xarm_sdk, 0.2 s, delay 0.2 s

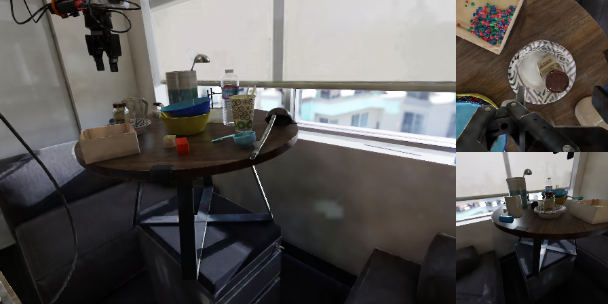R 489 154 219, -1 7 -100, 1 100 7, 74. Camera 55 -615 228, 75 56 -35, 58 -81 -6
arm.set_servo_cartesian([488.8, 153.8, 218.6, 176.0, -0.8, 179.8])
arm.set_gripper_position(713)

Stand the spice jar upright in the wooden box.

arm.set_servo_cartesian([516.6, 179.3, 165.1, 180.2, -0.3, 179.2])
arm.set_gripper_position(717)
